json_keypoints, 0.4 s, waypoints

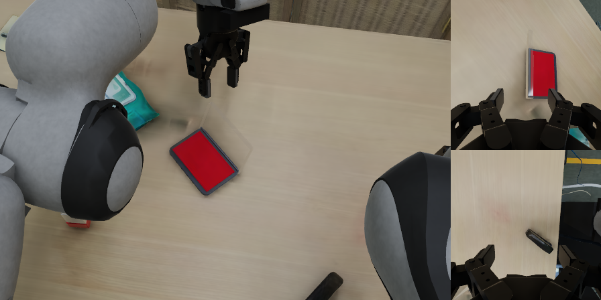R 330 -250 309, 0 -2 -100, -100 -3 0, 80. L 624 60 117, -53 -9 -84, -69 63 37, 55. Camera 115 -35 893, 44 7 -90, 16 -99 0
{"right": {"points": [330.1, -246.6, 428.9, 380.2, -248.1, 309.0, 280.4, -250.9, 308.8]}, "left": {"points": [687.9, 71.2, 218.5, 598.2, 83.7, 131.2, 650.0, 36.5, 103.7]}}

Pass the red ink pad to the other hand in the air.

{"left": {"points": [654.6, 67.7, 173.3, 566.2, 80.9, 84.8, 617.7, 33.4, 58.1]}}
